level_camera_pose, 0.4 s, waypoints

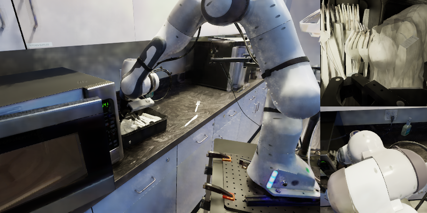R -183 453 803, -18 98 4, -67 -9 -74, 88. Camera 508, -1 39 92, 100 2 0
R454613451482598504433491426088

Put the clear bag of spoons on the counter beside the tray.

R453613450480598504434490425088
